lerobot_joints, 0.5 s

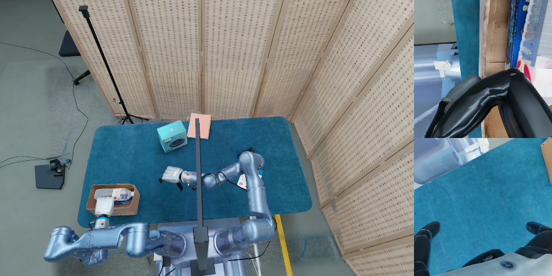R joints 96 -74 19 -106 -9 29 -54, 307 140 181, -14 7 -99, 42 91 0, 105, tips 10 68 137, 5 159 139, -8 82 87, -26 81 81, -40 82 67. L joints 0 -53 7 -114 80 82 37, 212 459 129, 9 -12 -99, 100 2 9, 3, tips 11 104 96, 31 110 128, 33 87 88, 41 86 64, 54 83 52. Camera -186 -7 1378, 55 -4 -84, -5 -100 1
{"right_j1.pos": 95.6, "right_j2.pos": -74.2, "right_j3.pos": 18.5, "right_j4.pos": -106.1, "right_j5.pos": -9.1, "right_j6.pos": 29.0, "right_j7.pos": -54.4, "right_grip.pos": 100, "right_thumb_x.pos": 9.8, "right_thumb_y.pos": 68.4, "right_thumb_z.pos": 137.0, "right_index_x.pos": 5.1, "right_index_y.pos": 158.8, "right_index_z.pos": 139.5, "right_middle_x.pos": -8.4, "right_middle_y.pos": 82.4, "right_middle_z.pos": 87.0, "right_ring_x.pos": -25.9, "right_ring_y.pos": 81.1, "right_ring_z.pos": 81.4, "right_little_x.pos": -40.5, "right_little_y.pos": 82.2, "right_little_z.pos": 66.6, "left_j1.pos": 0.1, "left_j2.pos": -52.6, "left_j3.pos": 7.0, "left_j4.pos": -113.6, "left_j5.pos": 80.1, "left_j6.pos": 82.0, "left_j7.pos": 37.5, "left_grip.pos": 3, "left_thumb_x.pos": 10.6, "left_thumb_y.pos": 104.3, "left_thumb_z.pos": 96.3, "left_index_x.pos": 31.3, "left_index_y.pos": 109.8, "left_index_z.pos": 128.1, "left_middle_x.pos": 33.4, "left_middle_y.pos": 86.8, "left_middle_z.pos": 87.8, "left_ring_x.pos": 40.6, "left_ring_y.pos": 85.7, "left_ring_z.pos": 63.9, "left_little_x.pos": 54.0, "left_little_y.pos": 82.5, "left_little_z.pos": 51.6}

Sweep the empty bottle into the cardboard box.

{"right_j1.pos": 95.6, "right_j2.pos": -74.2, "right_j3.pos": 18.5, "right_j4.pos": -106.1, "right_j5.pos": -9.1, "right_j6.pos": 29.0, "right_j7.pos": -54.4, "right_grip.pos": 100, "right_thumb_x.pos": 9.8, "right_thumb_y.pos": 68.4, "right_thumb_z.pos": 137.1, "right_index_x.pos": 5.1, "right_index_y.pos": 158.9, "right_index_z.pos": 139.4, "right_middle_x.pos": -8.4, "right_middle_y.pos": 82.4, "right_middle_z.pos": 87.0, "right_ring_x.pos": -25.8, "right_ring_y.pos": 81.1, "right_ring_z.pos": 81.4, "right_little_x.pos": -40.5, "right_little_y.pos": 82.2, "right_little_z.pos": 66.6, "left_j1.pos": 0.5, "left_j2.pos": -53.2, "left_j3.pos": 6.8, "left_j4.pos": -113.1, "left_j5.pos": 80.4, "left_j6.pos": 82.2, "left_j7.pos": 37.5, "left_grip.pos": 35, "left_thumb_x.pos": 14.2, "left_thumb_y.pos": 100.1, "left_thumb_z.pos": 106.9, "left_index_x.pos": 33.0, "left_index_y.pos": 122.3, "left_index_z.pos": 132.8, "left_middle_x.pos": 33.4, "left_middle_y.pos": 86.8, "left_middle_z.pos": 87.8, "left_ring_x.pos": 40.6, "left_ring_y.pos": 85.7, "left_ring_z.pos": 63.9, "left_little_x.pos": 54.0, "left_little_y.pos": 82.5, "left_little_z.pos": 51.6}
